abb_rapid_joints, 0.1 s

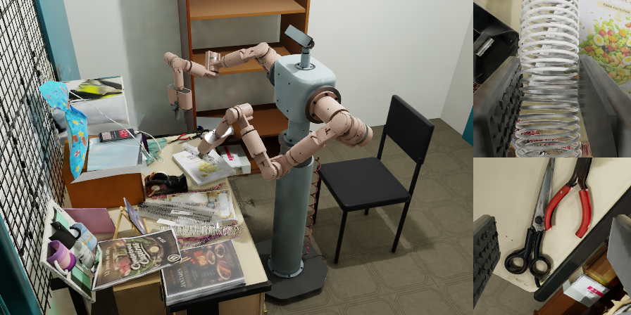R joints -41 44 69 -89 57 121 -15, 447 -500 142, -1 0 -100, 50 -86 0, 59. L joints -124 -114 147 -95 -15 98 -11, 450 -72 181, 27 -48 -83, -87 -50 1, 29. Camera 875 1533 1292, -28 -77 -56, -94 34 0
T_ROB_R: MoveAbsJ [-41.2,44.0,68.7,-88.7,56.7,121.4,-14.5], vmax, fine, tool0;
T_ROB_R: g_MoveTo 58.9;
T_ROB_L: MoveAbsJ [-124.3,-114.3,146.5,-94.9,-15.4,98.2,-10.7], vmax, fine, tool0;
T_ROB_L: g_MoveTo 29.4;

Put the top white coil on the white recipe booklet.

T_ROB_R: g_MoveTo 59.7;
T_ROB_L: MoveAbsJ [-131.5,-114.5,156.1,-85.2,-24.5,86.9,-14.9], vmax, fine, tool0;
T_ROB_L: g_MoveTo 17.9;
